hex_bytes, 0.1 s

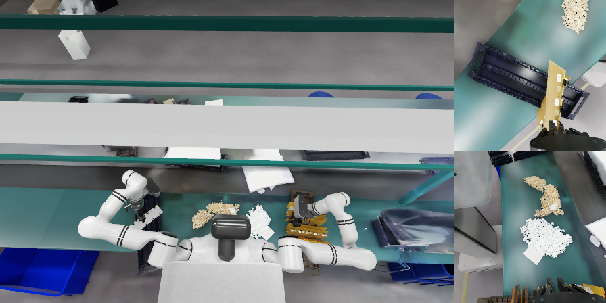R 317 1140 357, -37 93 5, 14 0 99, 14. L -443 1097 351, -20 96 -18, 66 0 -75, 6. Camera 1355, -1 82 57, 100 1 0

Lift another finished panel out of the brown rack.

79B7ED7F080B80F806CA87DC7E481E8177ED854FFF
